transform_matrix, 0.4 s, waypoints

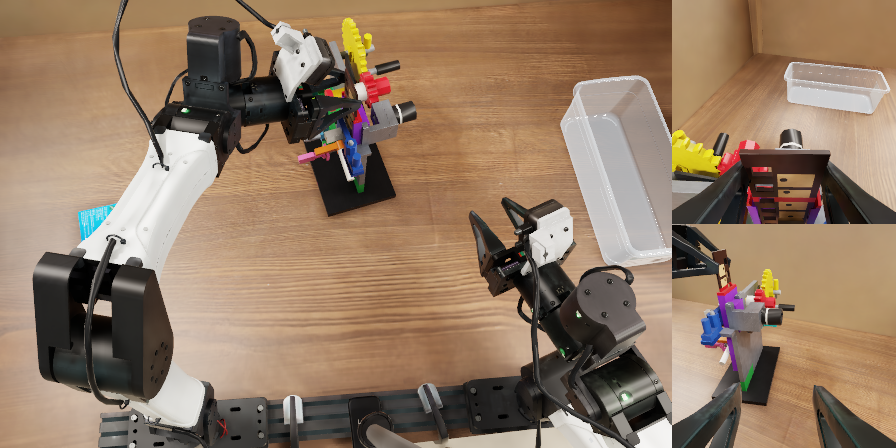R 217 -169 240, 93 34 -14, 35 -94 -1, 45. L 391 5 276, 25 -93 -28, -97 -26 1, 43. Camera -41 47 891, 37 -2 -93, -8 -100 -1
right matrix: 0.136 0.347 0.928 0.217 0.044 -0.938 0.344 -0.169 0.990 -0.006 -0.142 0.240; gripper: 0.045
left matrix: 0.081 -0.966 0.246 0.391 -0.264 -0.259 -0.929 0.005 0.961 0.011 -0.276 0.276; gripper: 0.043

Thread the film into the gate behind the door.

right matrix: 0.131 0.346 0.929 0.217 0.045 -0.938 0.343 -0.169 0.990 -0.004 -0.138 0.240
left matrix: 0.154 -0.960 0.235 0.388 -0.255 -0.268 -0.929 0.006 0.955 0.083 -0.286 0.258; gripper: 0.040
